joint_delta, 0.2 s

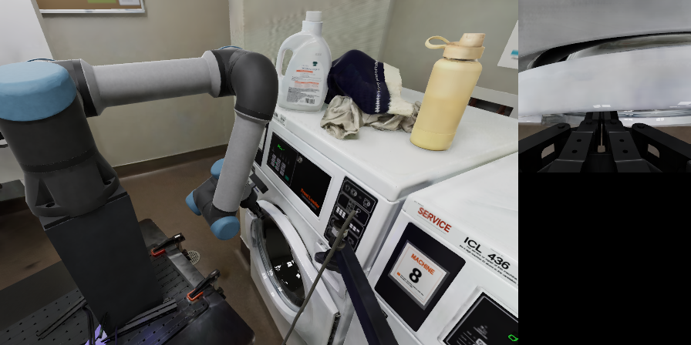R joints -195 0 110 -229 -92 3, 511 -4 -375, 46 -15 -88, -32 -95 0, 1. Camera -44 -546 314, 60 60 -53, 71 -71 0

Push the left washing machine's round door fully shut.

R501499494498499501499
